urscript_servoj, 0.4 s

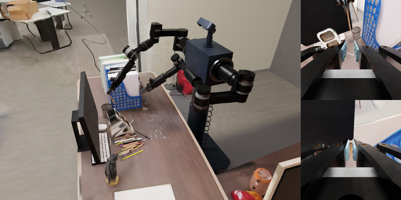R joints 5 89 -46 59 79 70, 681 -186 264, 56 -22 -80, -38 -93 0, 8. L joints -4 96 -89 138 -78 110, 448 -96 271, 74 -27 -61, -44 -89 -15, 19. Camera 868 1242 1154, -28 -78 -56, -94 34 0
servoj([0.0881, 1.5572, -0.7995, 1.0368, 1.3838, 1.2156]) # right
rq_move(232) # right
servoj([-0.0627, 1.6721, -1.5527, 2.4068, -1.3626, 1.9138]) # left
rq_move(198) # left

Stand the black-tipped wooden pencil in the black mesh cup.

servoj([-0.0588, 1.7773, -0.5249, 0.6911, 1.3077, 1.1509]) # right
rq_move(246) # right
rq_move(192) # left
